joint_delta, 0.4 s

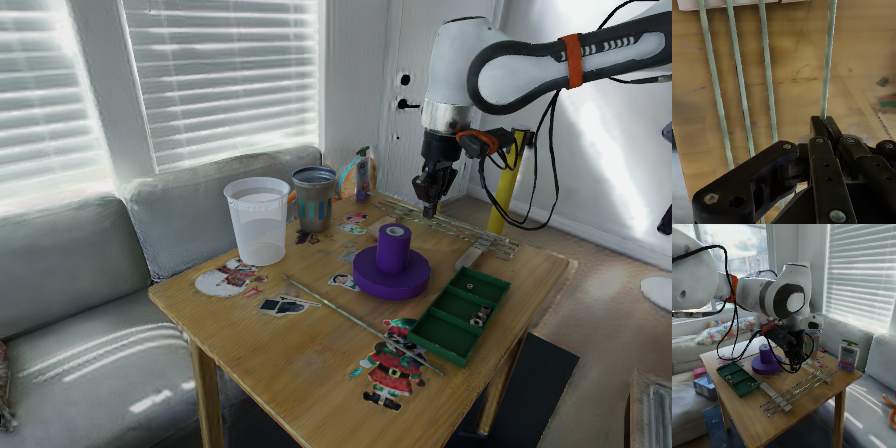R joints 84 -30 -93 -110 -29 110 18, 546 -180 68, 1 6 -100, 28 96 6, 5. Camera 380 534 424, 41 -77 -48, -88 -48 2

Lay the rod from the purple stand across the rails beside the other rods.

R470510512439456565478495
